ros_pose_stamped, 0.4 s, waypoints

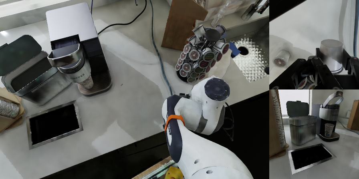R 301 -407 129, 13 -23 -97, 60 79 -11, 40. Camera 226 -51 860, 32 -17 -93, -47 -88 0
pose: {position: {x: 0.3010, y: -0.4069, z: 0.1286}, orientation: {x: 0.310, y: 0.941, z: -0.090, w: 0.096}}
gripper: {position: 0.0399}

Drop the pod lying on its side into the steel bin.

pose: {position: {x: 0.3675, y: -0.2622, z: 0.1786}, orientation: {x: 0.209, y: 0.964, z: -0.086, w: 0.138}}
gripper: {position: 0.0003}
